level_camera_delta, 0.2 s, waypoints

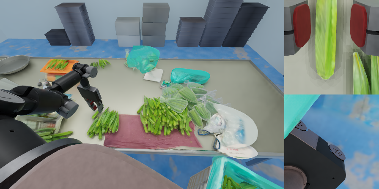R 559 796 -239, 0 100 0, 13 0 -99, 106. L -368 831 576, 0 100 0, 91 0 -41, 42. Base. Head 30 48. Camera 862, -1 74 67, 100 1 0

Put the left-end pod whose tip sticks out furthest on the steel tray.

R500500500500500500499 L501501498500500500509 B500500500
